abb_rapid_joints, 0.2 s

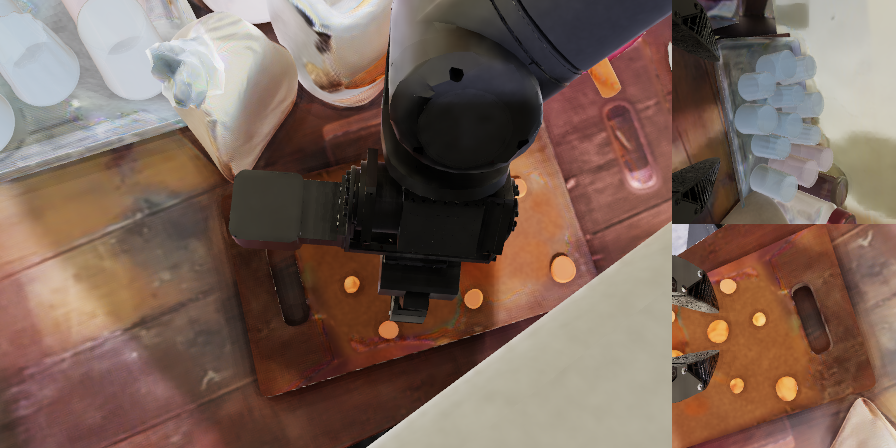R joints 80 -163 -53 -113 -128 43 -38, 255 -49 37, -1 0 -100, 91 -42 -1, 38. L joints 21 9 29 -154 -13 74 -55, 370 333 184, 78 -23 -59, -26 -96 2, 92. Camera 162 49 835, 19 -7 -98, -35 -94 0
T_ROB_R: MoveAbsJ [79.8,-163.5,-53.5,-113.5,-128.5,43.3,-37.7], vmax, fine, tool0;
T_ROB_R: g_MoveTo 37.6;
T_ROB_L: MoveAbsJ [20.6,8.9,28.8,-154.2,-12.9,74.0,-54.8], vmax, fine, tool0;
T_ROB_L: g_MoveTo 92.4;

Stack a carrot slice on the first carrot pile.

T_ROB_R: MoveAbsJ [81.4,-163.1,-54.1,-112.7,-127.4,44.1,-38.0], vmax, fine, tool0;
T_ROB_R: g_MoveTo 37.7;
